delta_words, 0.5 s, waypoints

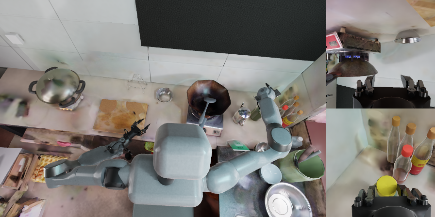R 787 1150 643, 53 80 26, 42 1 -91, 47. L -119 1181 514, 66 17 73, -74 0 67, 62. Camera 1368, 0 88 47, 100 0 0

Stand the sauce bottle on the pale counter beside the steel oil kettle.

R left 2 down 13 near 5 tipnear 1 close 45 L right 0 tipaway 0 open 1
